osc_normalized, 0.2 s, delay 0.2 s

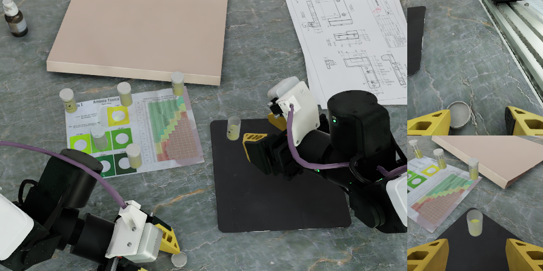R 318 -93 75, 65 62 -44, 69 -73 0, 47. L 128 44 18, -18 -89 -43, -98 20 -1, 44. Camera -112 2 711, 55 -1 -83, 0 -100 1

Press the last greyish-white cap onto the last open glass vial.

[0.042, 0.044, -0.052, 0.004, -0.001, 0.009, 0.00, 0.020, -0.011, 0.030, 0.003, -0.001, 0.003, 0.07]
